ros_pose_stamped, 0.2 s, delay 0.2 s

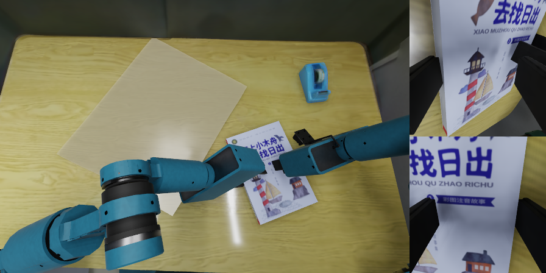R 363 -270 23, 2 23 -97, 35 -91 -21, 60. L 325 -173 35, 8 -65 -76, 40 -68 62, 57. Camera 281 -75 508, 27 1 -96, 2 -100 0
right_pose: {position: {x: 0.3629, y: -0.2701, z: 0.0233}, orientation: {x: -0.978, y: -0.176, z: -0.030, w: 0.111}}
right_gripper: {position: 0.0596}
left_pose: {position: {x: 0.3253, y: -0.1731, z: 0.0352}, orientation: {x: 0.915, y: 0.205, z: -0.035, w: 0.346}}
left_gripper: {position: 0.0566}

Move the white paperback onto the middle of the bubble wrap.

right_pose: {position: {x: 0.3628, y: -0.2677, z: 0.0269}, orientation: {x: -0.977, y: -0.177, z: -0.029, w: 0.114}}
right_gripper: {position: 0.0595}
left_pose: {position: {x: 0.3258, y: -0.1748, z: 0.0389}, orientation: {x: 0.914, y: 0.203, z: -0.032, w: 0.349}}
left_gripper: {position: 0.0551}
